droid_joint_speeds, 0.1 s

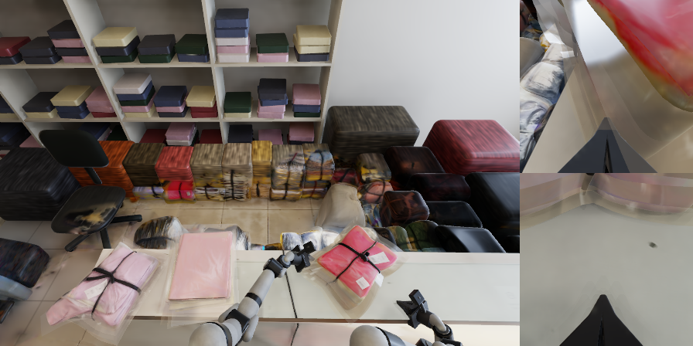R joints -12 54 -32 -29 53 -40 -64, 361 -503 27, 66 50 -57, 60 -80 -1, 0. L joints -14 -7 -27 -63 -19 10 -46, 530 -154 69, 23 -81 -53, -96 -27 0, 0. Camera -52 53 1212, 71 3 -71, 3 -100 -2

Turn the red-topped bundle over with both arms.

[-0.09, 0.16, -0.64, -0.14, 0.44, -0.07, 0.30, 1.00, -0.03, -0.01, -0.05, 0.01, -0.01, -0.01, -0.12, 1.00]
